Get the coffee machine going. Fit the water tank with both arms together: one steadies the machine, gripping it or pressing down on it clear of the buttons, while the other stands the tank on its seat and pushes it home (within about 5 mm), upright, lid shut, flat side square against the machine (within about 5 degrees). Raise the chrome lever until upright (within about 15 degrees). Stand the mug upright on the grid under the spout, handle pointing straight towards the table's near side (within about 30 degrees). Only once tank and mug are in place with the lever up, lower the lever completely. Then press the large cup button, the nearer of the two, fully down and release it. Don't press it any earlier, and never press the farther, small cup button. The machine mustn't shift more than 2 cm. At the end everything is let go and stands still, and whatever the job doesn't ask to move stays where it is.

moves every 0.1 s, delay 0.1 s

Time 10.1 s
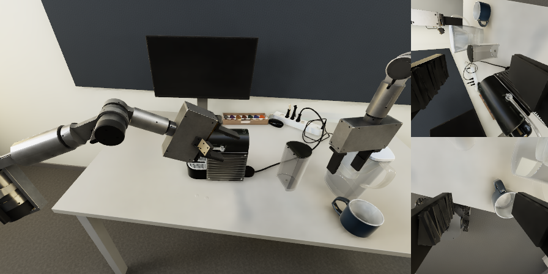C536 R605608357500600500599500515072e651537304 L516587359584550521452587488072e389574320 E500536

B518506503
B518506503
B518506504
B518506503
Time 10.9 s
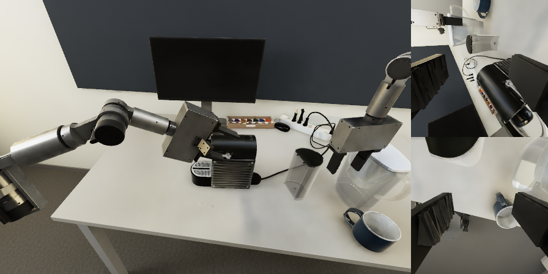C536 R605608358500600500599500515072e651537305 L516587360584550522452587488072e389574321 E500536

B518506503
B518506504
B518506504
B518505503
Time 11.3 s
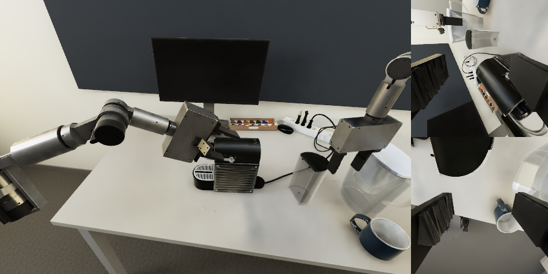C536 R606609356500600500599500515072e652538303 L517588358584550521452587488072e390575320 E500536

B518505503
B518505503
B518506503
B518506503
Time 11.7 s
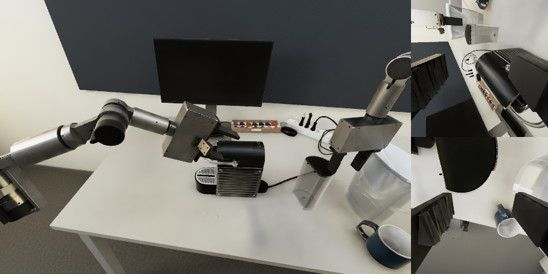C536 R602610356500600500599500514072e648539303 L513590358584550521452587488072e386577320 E500536

B518506503
B518506504
B518505504
B518505503
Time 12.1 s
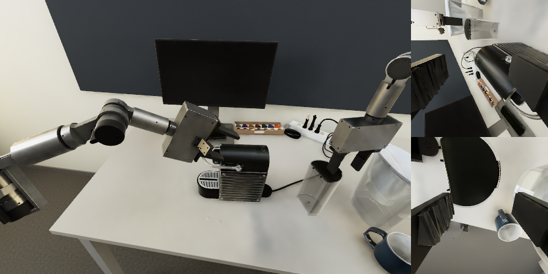C536 R603607359500600500599500515072e649536306 L514586360584550522452587487072e387573321 E500536

B518505503
B518506503
B518506503
B518506503
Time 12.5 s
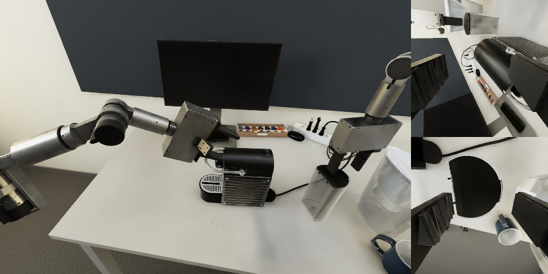C536 R605608357500600500599500513072e650537303 L516588360584550520452587488072e389575323 E500536

B518506504
B518505504
B518505503
B518505503
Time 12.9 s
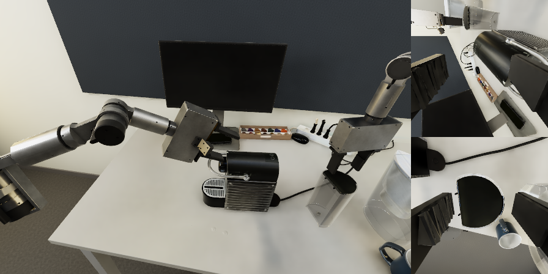C536 R607607357500600500599500514072e652536303 L518586358584550521452587488072e391573321 E500536

B518506503
B518506503
B518506503
B518505503
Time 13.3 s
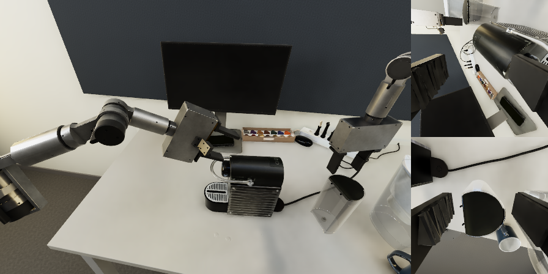C537 R607606361500600500599500515072e653535308 L518586362584550522452587488072e391573323 E500536

B518505503
B518505504
B518506503
B513505502
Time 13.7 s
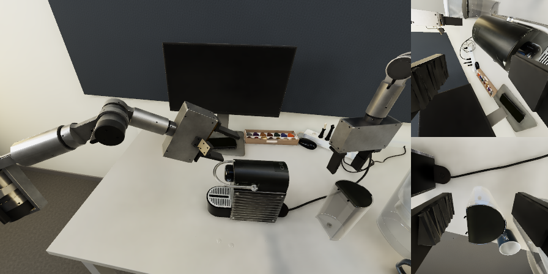C537 R606607358500600500599500514072e651536304 L517587359584550521452587488072e390574321 E500536

B508503502
hold
hold
hold
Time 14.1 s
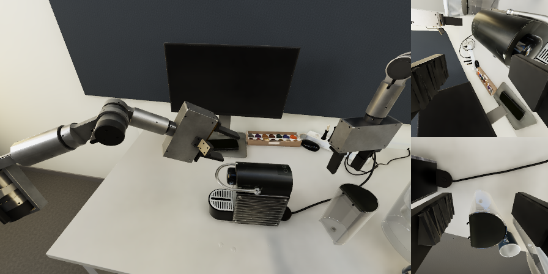C536 R606608356500600500599500516072e652537304 L517588356584550522452587487072e390575317 E498538

E400579
E400579
E447532
E489504
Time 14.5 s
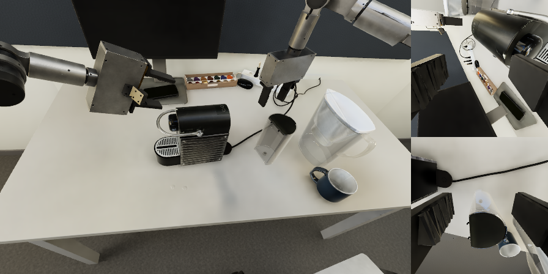C550 R567605382500600500590500543072e627535345 L482585357574550545458587474072e372572283 E482551

hold
hold
R501506499 L505503501500501500460
R502512499 L510506502500501500460
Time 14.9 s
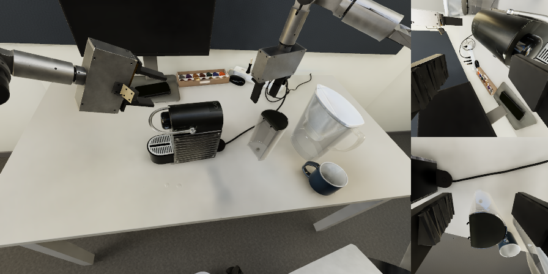C550 R562606384500600500589500547072e623535349 L478585356572550548459587473059e371572278 E480552

R505524496499501500500 L514509504500500500460
R507535494 L517511505500500500465
R510532492 L518511504500501500491
R511526490 L518511504
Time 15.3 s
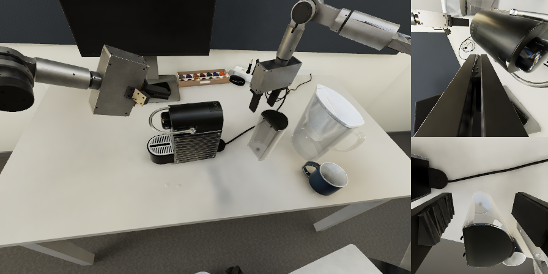C550 R564617383500600500589500546072e626536348 L484589358573550547458587473000e376574279 E480552

R510516488 L517511504
R511508487 L518511504
R509504489 L515513504
R508502490 L513514502
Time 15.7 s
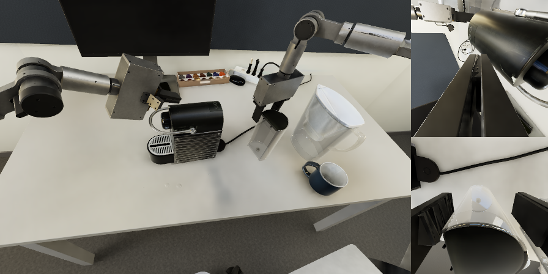C550 R568623378500600500589500546072e630536346 L491594360573549547458587473000e382576281 E480552

R504500494 L509513501
L505511501
L503510501
L502511500
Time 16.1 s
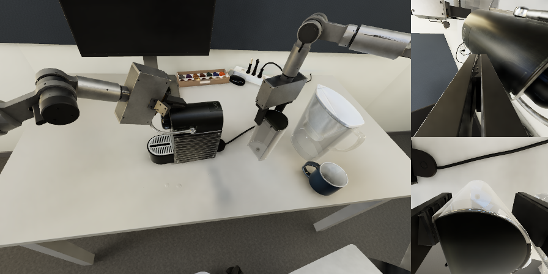C550 R570623375500600500589500546072e632536345 L495599361573550547458587473000e385578281 E480552

L501511500
L500510500
L500505499
hold
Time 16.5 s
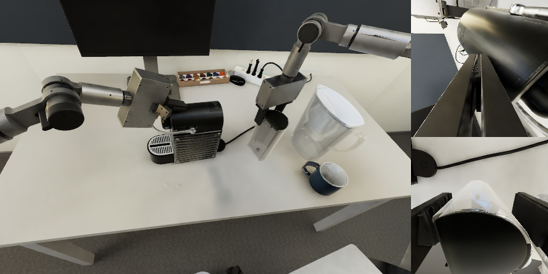C550 R570623375500600500589500546072e632536345 L495602361573548548459588474000e386580280 E480552

hold
hold
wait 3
R500500500500500501460
R501500500500500501460
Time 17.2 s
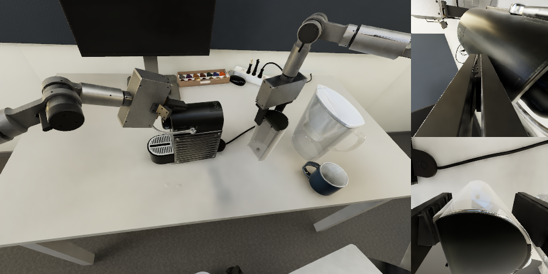C550 R570623375500600500589500546071e632535345 L495602361573548548459588474000e386580280 E480552

R501500500500500500460
R500500500500500500460
R500500501500500500460
R500495500 L500502500
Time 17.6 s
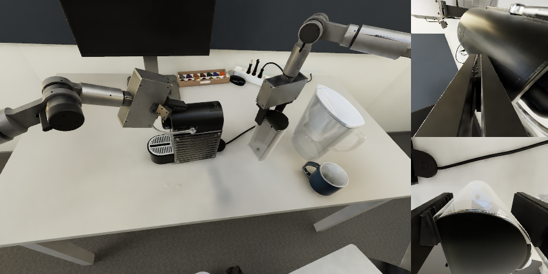C550 R570623376500600500589501546069e632535345 L495602361573548548459588474000e386580280 E480552

R500489500 L500502500
R493486501500501500490 L499502500
R487485503500502501490 L500503500
R473493504500504501490 L500503500
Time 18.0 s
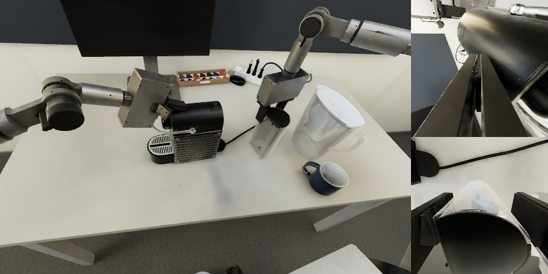C550 R568619375500600499589500545069e630535346 L495602361574548548459588474000e386580280 E480552

R462499506501507500490
R454501506501507500490
R450501507500507500490
R454501506500507500490
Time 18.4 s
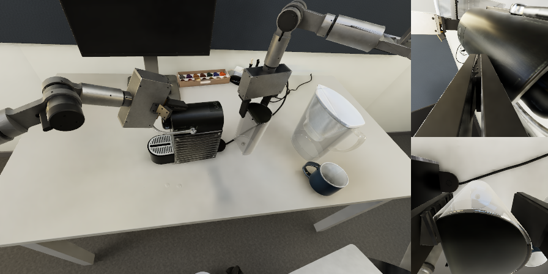C550 R552618378500600500594500534069e618537351 L495602361574548548459588474000e386580280 E480552

R460501505500506501490
R473501503500504501490
R484500501
R493500500
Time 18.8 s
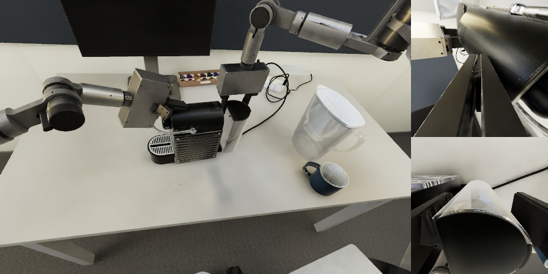C550 R537619380499600500596501527069e604539355 L496602361574548548459588474000e386580280 E480552

hold
L500502499
hold
L499502499
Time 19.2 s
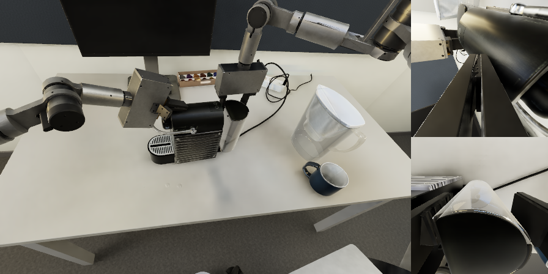C550 R536619380499600500596501527069e603540355 L496602361574548548459588475000e386580280 E480552

L499502500
hold
hold
hold
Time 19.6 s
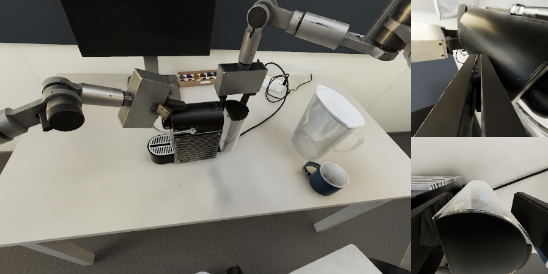C550 R536619380499600500596501527069e602540355 L495602361574548548459588474000e386580280 E480552

R497501499
R493503499500501500490
R494505499 L500502499
R496506499
R498506499
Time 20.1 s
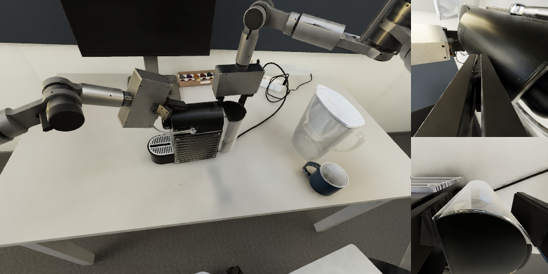C550 R534620379499600500597501526069e601540355 L495602361574548548459588474000e386580280 E480552

R500506499
R501503500500500499514
hold
hold
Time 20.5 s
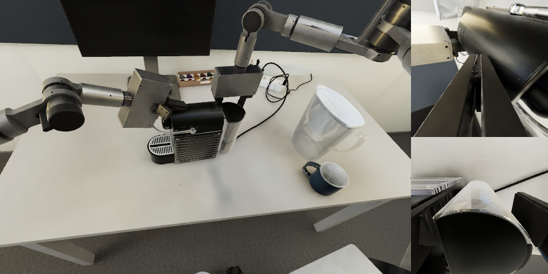C550 R534622379499600500597500526073e600541355 L495602361574548548459588475000e386580280 E480552

hold
hold
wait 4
R498500506
R497500512
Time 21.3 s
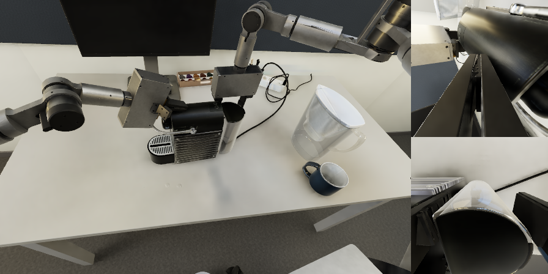C550 R534622380500600500597500526073e600541355 L495602361574548548459588475000e386580280 E480552

R495500519
R493500525
R502504521499501502500
R510508514498501504500
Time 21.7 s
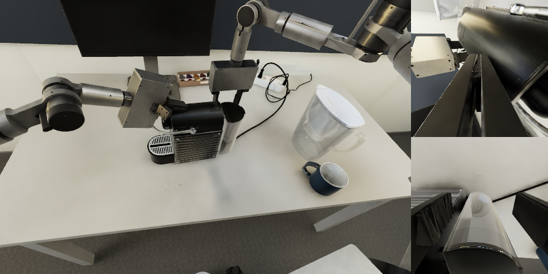C550 R532622388499600500597501526073e596542356 L495602361574548548459588475000e386580280 E480552

R525517510497501508500
R536524508497500512500
R545531504496501514500
R548535500495501515500
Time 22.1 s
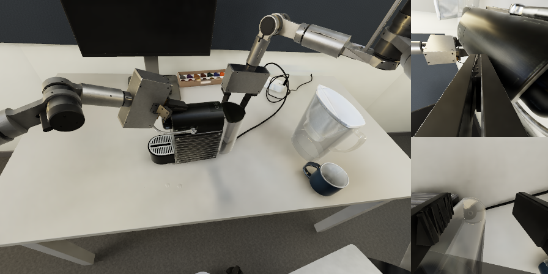C550 R542630393483599496595517525073e610545354 L496602361574548548459588475000e386580280 E480552

R540536483496501512500
R531536467497501509500
R522529466497500506500
R516523469498501504500
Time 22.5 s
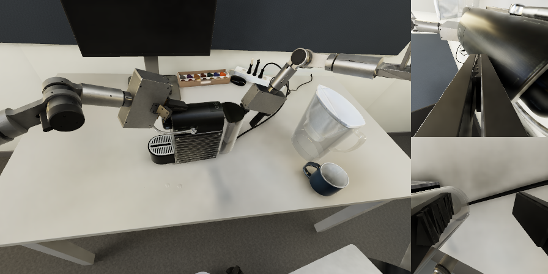C550 R556644385466593491590536524073e629547347 L496602361574548548459588475000e386580280 E480552

R502514478 L500502500
R492507487
R488502494
R489500496
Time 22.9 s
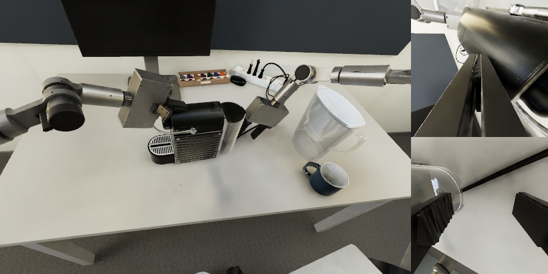C550 R556649377463592490590538523073e633546345 L496602361574548547459588474000e386580280 E480552

R490500497
R490500497 L500502499
R490500497 L500502499
R492500498 L499502500
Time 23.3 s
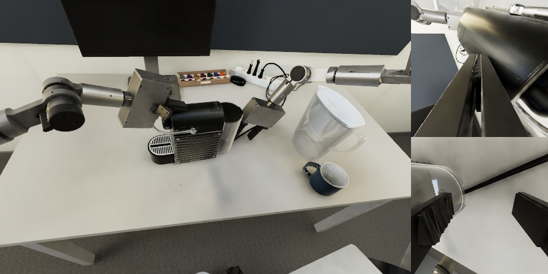C550 R552650376464593491590538523072e631547346 L496602361574548548459588475000e386580280 E480552

R495500498
R498500499 L500502500
L500502500
L500502499
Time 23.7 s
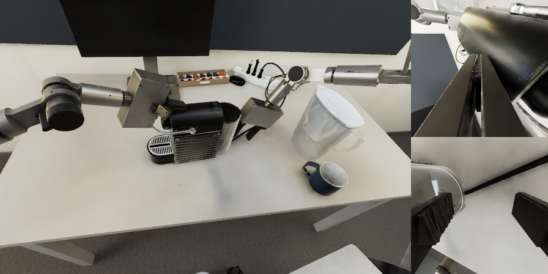C550 R552650376464593491590537522072e631547347 L495602361574548548459588474000e386580280 E480552

L500502500
L500502500
L500502499
L500502499
R501493500499500503460 L500502500
R503487499498499506460 L499502500
R507474500497500511460 L500502499
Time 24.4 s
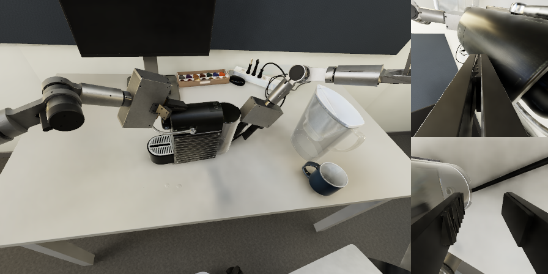C550 R550647375460591489588542523041e632546346 L495602361574548548459588474000e386580280 E480552

R511462500496501514465 L500503500
R507449501497501510489 L497496499
R501439501499501505500 L495488498
R493435502 L485485495501502501500
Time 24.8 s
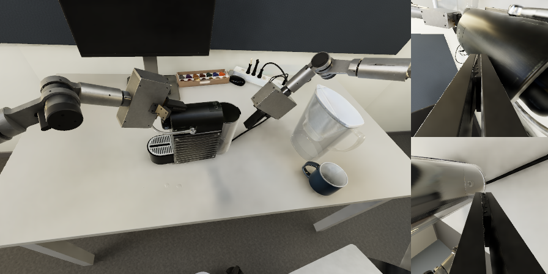C550 R553629375446583485581556520000e640539340 L494602360573549547458587474000e384580280 E480552

R489435501 L475482493503502500500
R475442498 L459491488505503499528
R463450494 L448501483507505499528
R449468490 L451510486506505499508
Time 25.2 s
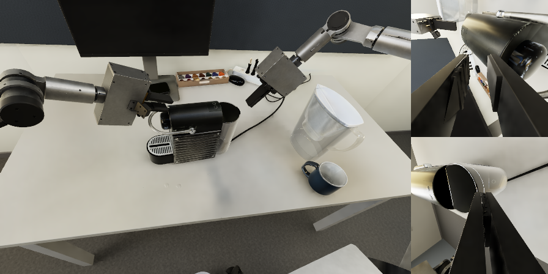C550 R546603374445582486580557519000e640534340 L481597355575547546457588482025e373580275 E480552

R439483487 L456515489505504498500
R439492485 L473528495502503497500
R442498485 L486542501500502497500
R458503488 L504537504
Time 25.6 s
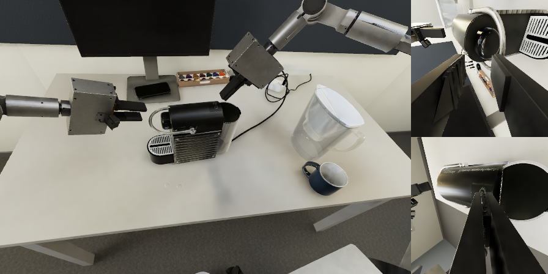C550 R518596367445582486580557520000e626537348 L465608352580541544459591491029e362586265 E480552

R472506492 L517528506498501499500
R486513496 L521516505
R497518497 L521508505
R502515498 L514495502500500500490
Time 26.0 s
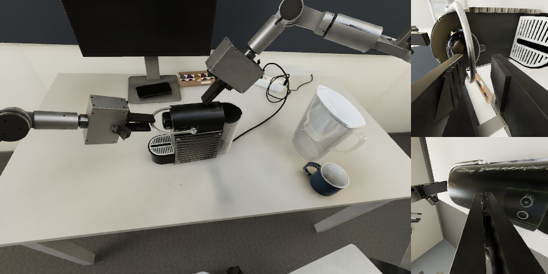C550 R510600365444582486579557520000e619539351 L473616355581540543460591490029e368590266 E480552

R502511498 L507484500500500501490
R500506499 L504483501500500502500
L503487500
L502491501
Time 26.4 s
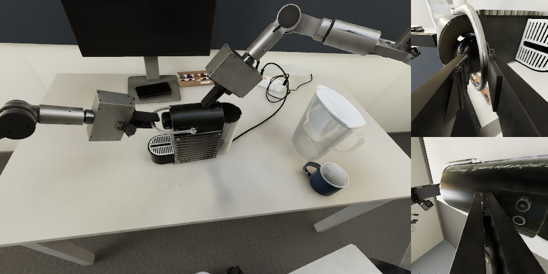C550 R510602365444582486579558520000e619539351 L474612355579544542457590489021e369589268 E480552

L501497501
hold
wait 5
L502493501500500502500
L504488501499500503500
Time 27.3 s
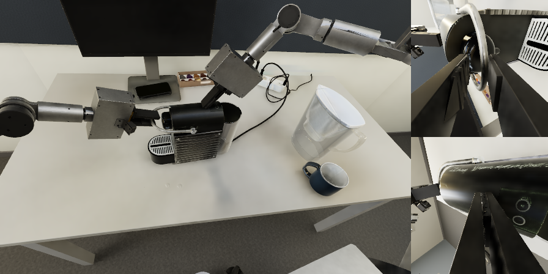C550 R510602365444582486579558520000e619539351 L475610355579545542455589488020e370586270 E480552

L509477503499501504500
L512470504499500506500
L518468505500500506500
L523472506500501506500
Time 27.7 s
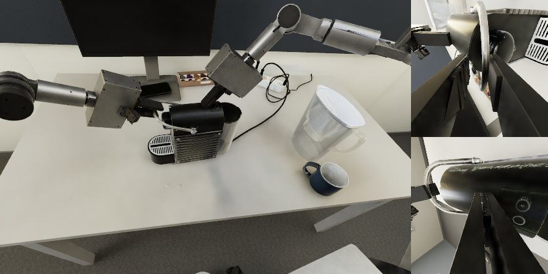C550 R510602365444582486579558520000e619539351 L478601356575551541449585486020e373580276 E480552

L527476507499500505500
L530479507499500505500
L532484508499501506500
L534486508499501505500
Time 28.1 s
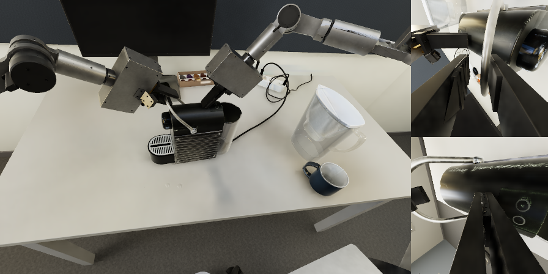C550 R510602365444582486579558520000e619539351 L489593360570559540442580485020e385569284 E480552

L535491507499500505500
L535495507499500505500
L526498505499500504500
L518499502
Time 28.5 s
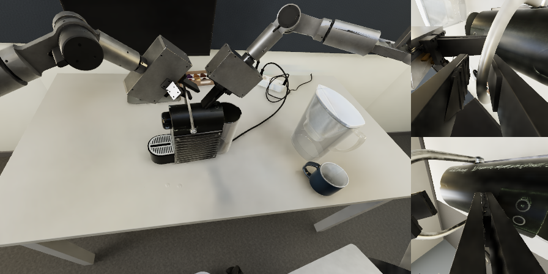C550 R510602365444582486579558520000e619539351 L502590364565565540435575483020e401561288 E480552

L509499501
L503500500
hold
hold
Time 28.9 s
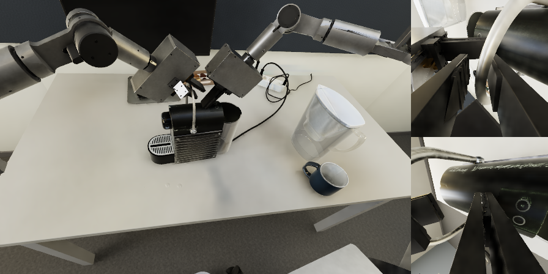C550 R510602365444582486579558520000e619539351 L505590364564566540435574483020e406559289 E480552

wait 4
R502494501 L498502499
R504487502 L495505498
R511482500 L497504498
R517478499
R532489494501499499540
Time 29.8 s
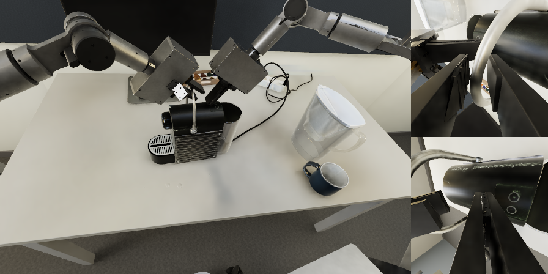C550 R514597365445582486580557520000e623537349 L505590363565565539435574484020e405560289 E480552

R545502489503499499540
R556508486503500498528
R562509484503499497510
R564508483503499497500
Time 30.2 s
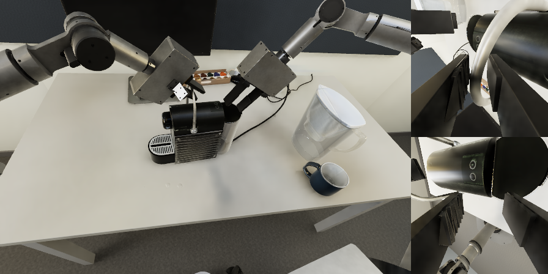C550 R535597359447584488581554524049e639532339 L505590363565565539435574484020e405560289 E480552

R563508482503499498500
R561507479503497498500
R561506477503496498500
R559505473502494499500
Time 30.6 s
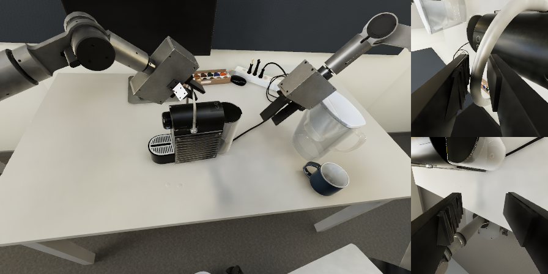C550 R562601351451586490581550531050e657527319 L505590363565565539435574484020e405560289 E480552

R557504469502492499500
R554503466502489499500
R552502464502487499500
R552503464503487499500e515519447
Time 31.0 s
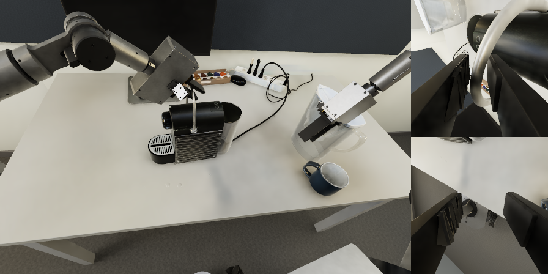C550 R587602336455588485575547546050e668528296 L505590363565565539435574484020e405560289 E480552

R552504464503487499500e512523446
R550514470509484500500
R549525474515483500500
R541539484521483499500
